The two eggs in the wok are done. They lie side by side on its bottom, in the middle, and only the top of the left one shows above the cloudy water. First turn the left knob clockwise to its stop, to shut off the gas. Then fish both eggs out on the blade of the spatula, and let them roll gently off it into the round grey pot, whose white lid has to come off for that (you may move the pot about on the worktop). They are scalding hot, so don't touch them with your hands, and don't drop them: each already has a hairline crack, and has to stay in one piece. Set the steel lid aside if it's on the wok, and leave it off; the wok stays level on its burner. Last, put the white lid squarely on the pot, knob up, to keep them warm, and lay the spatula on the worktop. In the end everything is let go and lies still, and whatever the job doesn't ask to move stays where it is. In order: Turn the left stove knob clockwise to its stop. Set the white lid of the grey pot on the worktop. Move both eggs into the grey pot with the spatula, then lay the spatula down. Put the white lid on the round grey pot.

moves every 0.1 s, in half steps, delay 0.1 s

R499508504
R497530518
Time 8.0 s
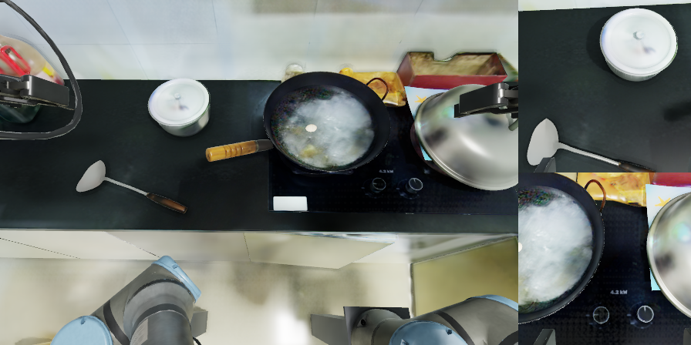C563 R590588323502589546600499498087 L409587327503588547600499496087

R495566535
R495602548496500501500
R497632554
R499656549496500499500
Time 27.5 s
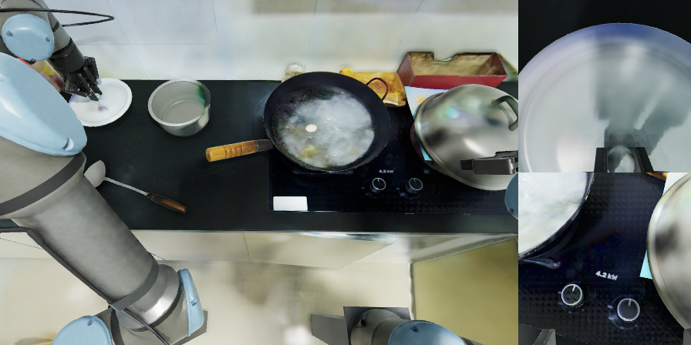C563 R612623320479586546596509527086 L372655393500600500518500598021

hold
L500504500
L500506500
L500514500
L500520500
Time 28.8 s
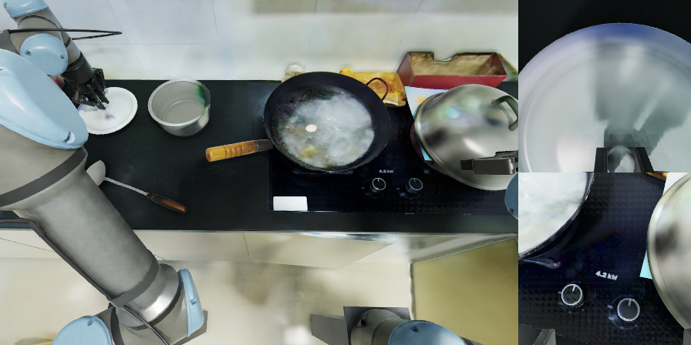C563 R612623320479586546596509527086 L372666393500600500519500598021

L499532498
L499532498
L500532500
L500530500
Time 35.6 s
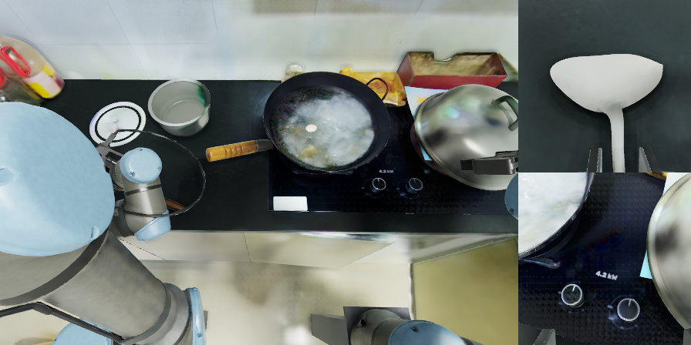C563 R612623320479586546596509527086 L388680333437574524536500593029

L500522500
L500520500
L500514500
L500512500
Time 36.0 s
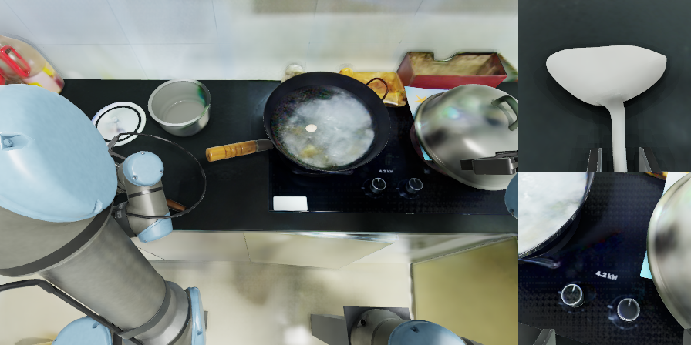C563 R612623320479586546596509527086 L388684333437574524536500593029

L500506500500502500471
L500504500500502500471
L500502500500500500474
L500500500500500500491
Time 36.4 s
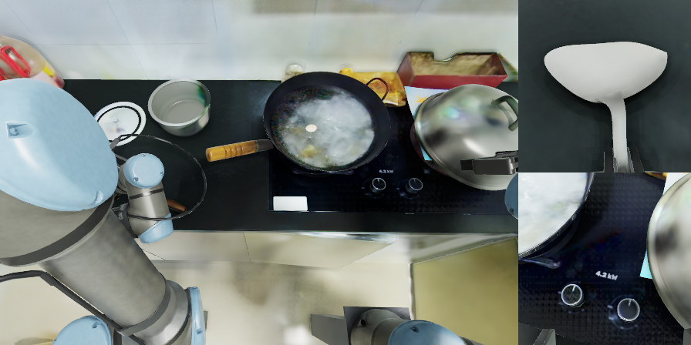C563 R612623320479586546596509527086 L388685333438574524536500593009

L500500500500500500492
L502500499500500500492
L503496501
L500492500
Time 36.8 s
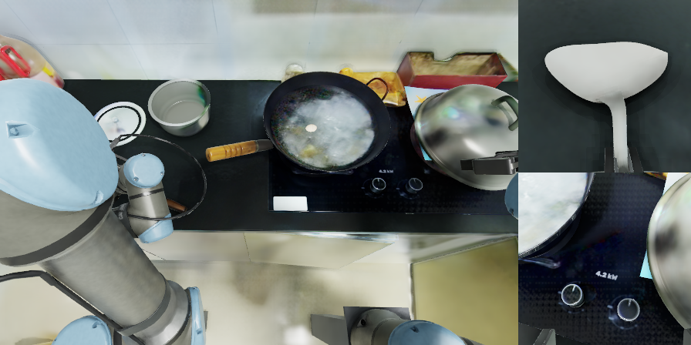C563 R612623320479586546596509527086 L388685333437574524536500593009

L501476502
L499460503
L501434502
L501418502
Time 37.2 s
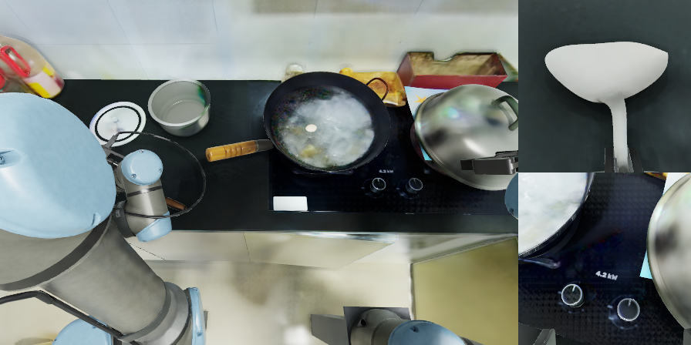C563 R612623320479586546596509527086 L388681333438574524536500593009

L507396502
L511388503
L516376503
L518376503
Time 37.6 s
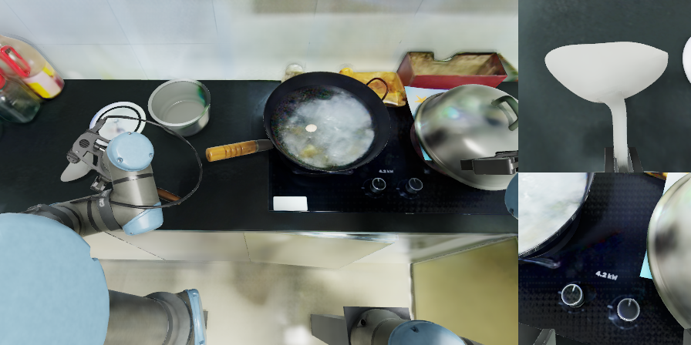C563 R612623320479586546596509527086 L389663333438574524536500593009

L520372504
L522372501
L520384502
L517398501
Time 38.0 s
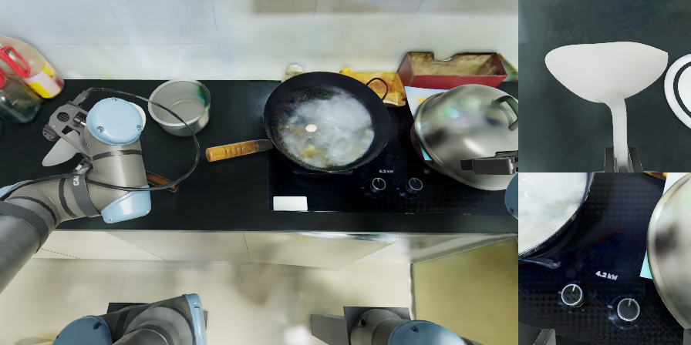C563 R612623320479586546596509527086 L393641333438574524536500593009

L511428503
L507448502
L503476501
L500488500
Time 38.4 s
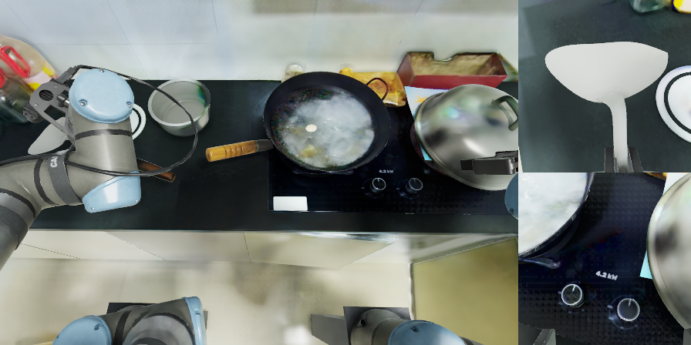C563 R612623320479586546596509527086 L395629333438574524536500593009

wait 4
L511498509499504498492
L545496534498514494492
L595494565495530491492
L653492592491546486492
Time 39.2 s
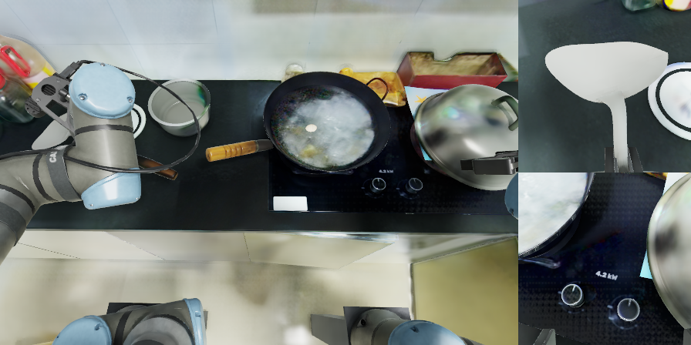C563 R612623320479586546596509527086 L400627336440576527540500591009

L709492601488558483492
L760492597487568479492
L801494575485574480492
L703498540489550487492
